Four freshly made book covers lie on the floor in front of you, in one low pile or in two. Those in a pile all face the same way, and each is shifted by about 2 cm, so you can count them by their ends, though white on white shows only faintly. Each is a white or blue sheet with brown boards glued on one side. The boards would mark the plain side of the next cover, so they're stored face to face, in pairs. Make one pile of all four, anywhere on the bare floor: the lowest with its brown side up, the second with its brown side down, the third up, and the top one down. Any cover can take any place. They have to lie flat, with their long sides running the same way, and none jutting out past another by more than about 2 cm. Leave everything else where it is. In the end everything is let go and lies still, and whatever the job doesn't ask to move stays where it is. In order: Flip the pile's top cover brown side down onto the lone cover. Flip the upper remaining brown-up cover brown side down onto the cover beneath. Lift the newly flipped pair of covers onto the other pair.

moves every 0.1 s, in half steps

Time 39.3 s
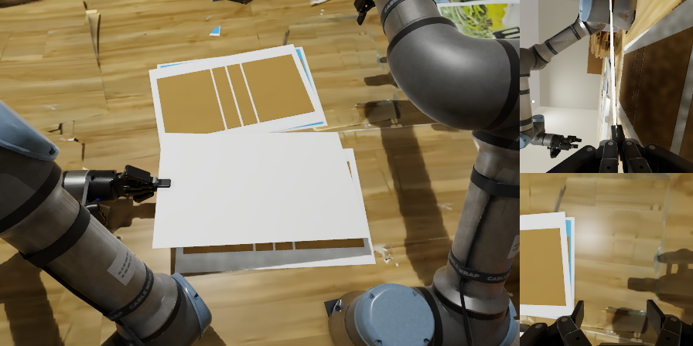C562 R581668447487599497597513522079 L452691338600507506494599488004

L522518481512502501496
L522516481510502501496
L519514482510502501496
L519512484508502500496
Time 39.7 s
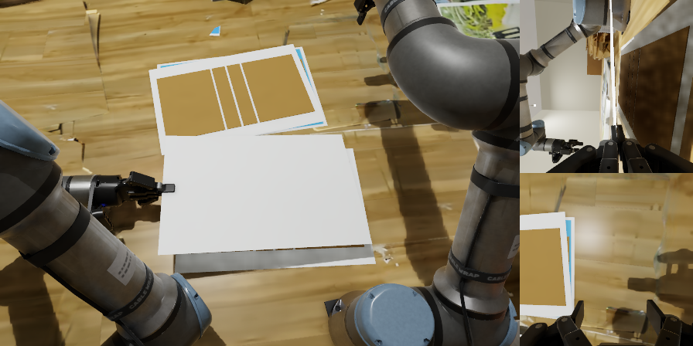C562 R581668447487599497597513522079 L454693335600507506493600493004

L516510486508502500496
L513508489506502500496
L513506491
L513506491
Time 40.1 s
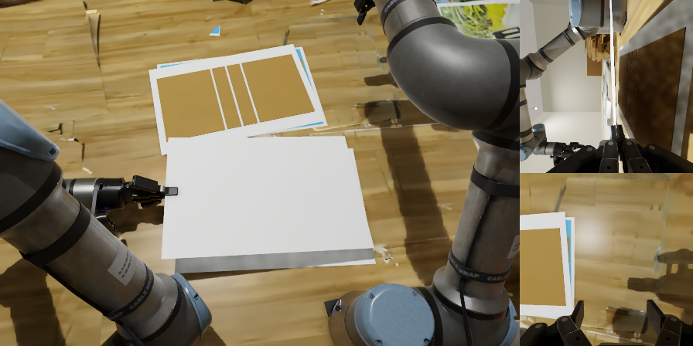C562 R581668447487599497597513522079 L456694334600507506493600496004

L513506491504502501496
L513504491
L511504490
L510502492
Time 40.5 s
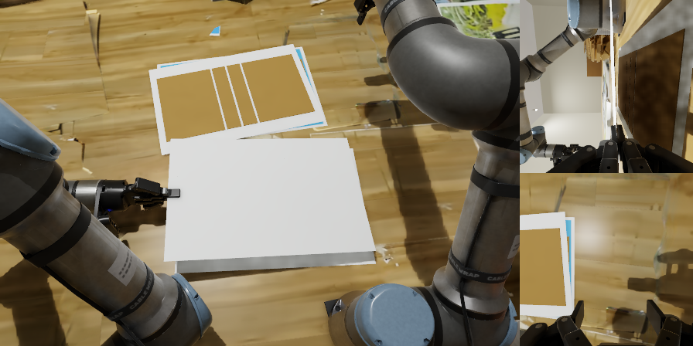C562 R581668447487599497597513522079 L457695333600507506493600497004

L508502492
L508502494502500501496
L508502494
L508502494504500501496
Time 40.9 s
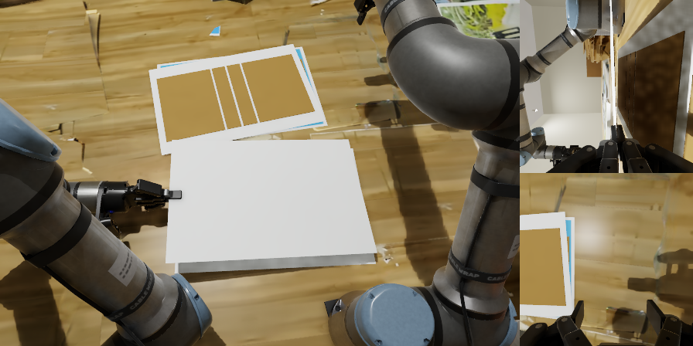C562 R581668447487599497597513522079 L458695332600507505493600497004

L507502496
L507502496
L507502496
L507500496
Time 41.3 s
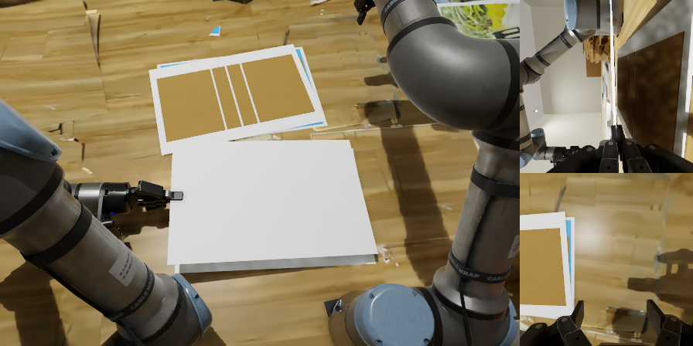C562 R581668447487599497597513522079 L459695332600507506493600498004

L507500496502502499496
L507500496
L507500496
L505502495
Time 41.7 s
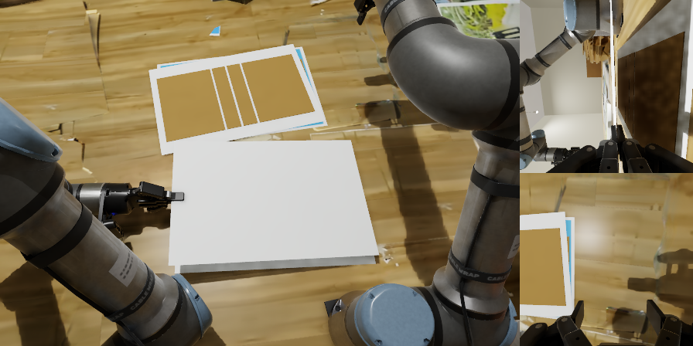C562 R581668447487599497597513522079 L459696331600507505493600499004

L505502497
L503500497
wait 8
L502500509501504504496
L504500516500508506496
L507502514501508511496
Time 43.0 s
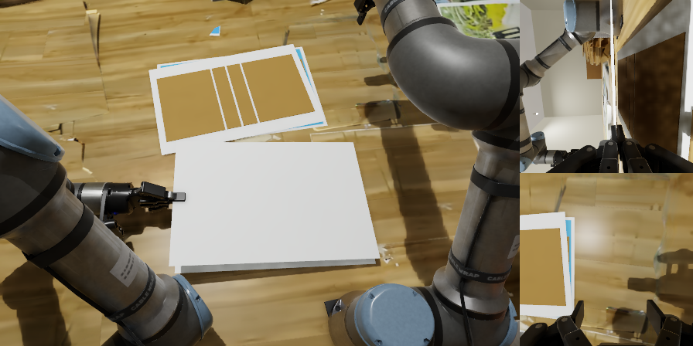C562 R581668447487599497597513522079 L460696331600507504493600500004

L507502512500506516496
L506502508500504515521
L503502505499502510521
L501500502500500506521
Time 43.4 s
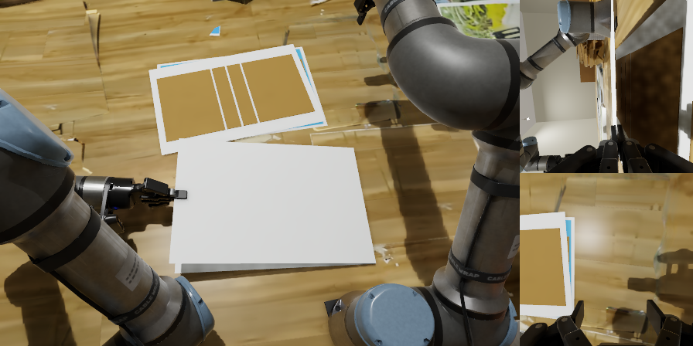C562 R581668447487599497597513522079 L461696333599513501487599500008

L500500500499500502521
L500500500499500502512
hold
hold
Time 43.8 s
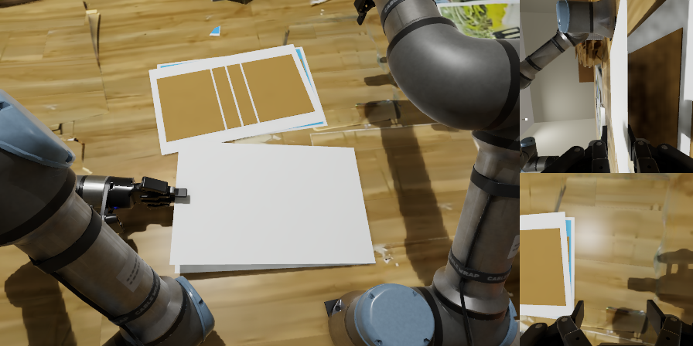C562 R581668447487599497597513522079 L461696333599514501486599500025

hold
hold
hold
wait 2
L500500500500500500525
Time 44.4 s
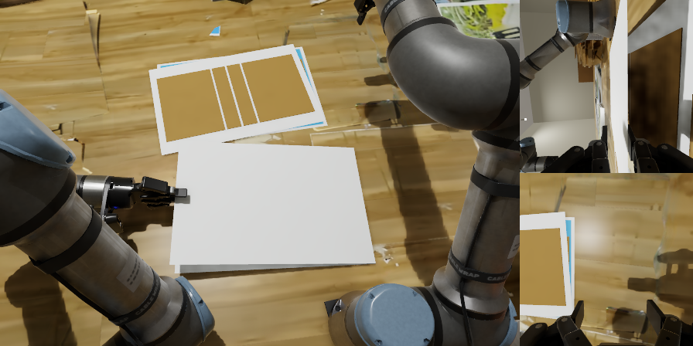C562 R581668447487599497597513522079 L461696333599514501486599499025

L500500500500500500525
L500500500500500500525
L500500500500500500525
L500500500500500500513
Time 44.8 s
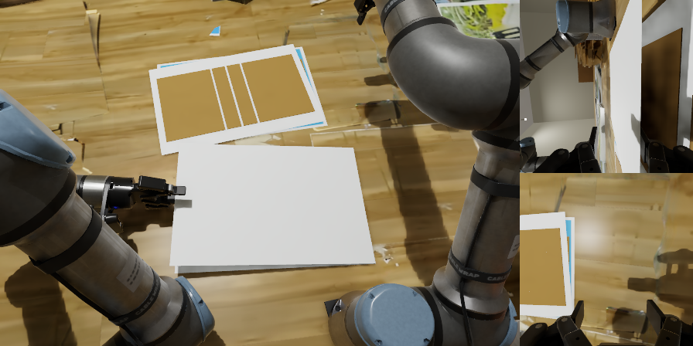C562 R581668447487599497597513522079 L461696333599514501486599499050

hold
hold
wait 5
L504510501500500516500
L508520500499500533500
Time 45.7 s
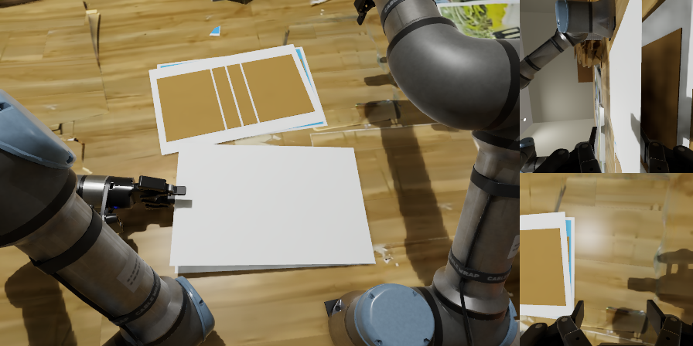C562 R581668447487599497597513522079 L461696333599516501484599499050

L508530500500500548500
L508536500499500558500
L506540502499500564500
L504540501501500566500
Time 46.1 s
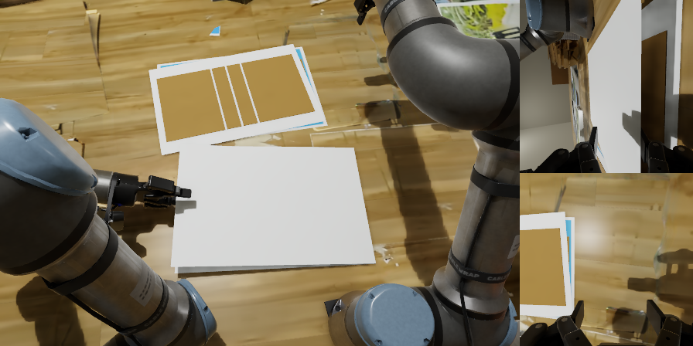C562 R581668447487599497597513522079 L462700332593537501463593499050

L491536502500498562500
L479532503501498558500
L468522502501498542500
L463514500501498527500
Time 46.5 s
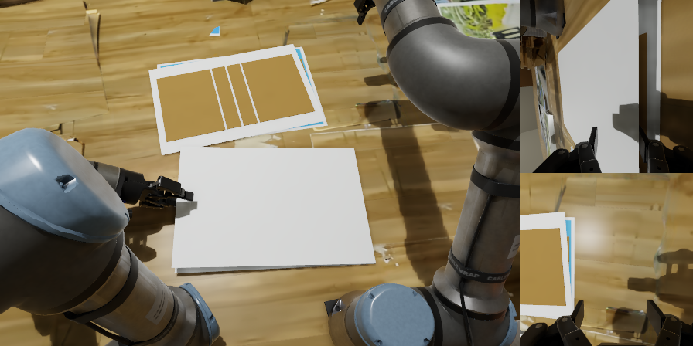C562 R581668447487599497597513522079 L460704333582558501442582499050

L458506501500500516500
L454500500500500508500
L452496500
L456476501500500515515
